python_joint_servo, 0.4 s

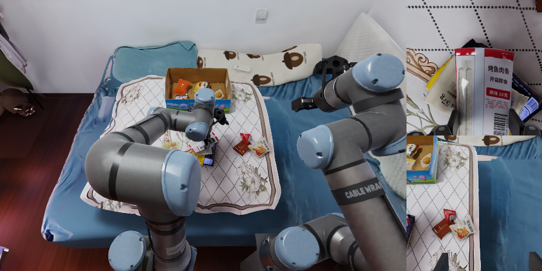R joints -73 -54 -111 -78 81 15, 377 -325 415, 46 -2 -89, -1 -100 2, 88. L joints -103 -105 -112 -54 92 44, 474 22 65, -2 4 -100, -84 -55 0, 59. Camera -102 20 988, 56 0 -83, -2 -100 -1
right.servo_j([-1.269, -0.950, -1.941, -1.367, 1.416, 0.267])
right.gripper.move(0.088)
left.servo_j([-1.801, -1.837, -1.957, -0.948, 1.607, 0.759])
left.gripper.move(0.059)

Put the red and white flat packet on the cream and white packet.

left.servo_j([-1.800, -1.855, -1.969, -0.917, 1.607, 0.762])
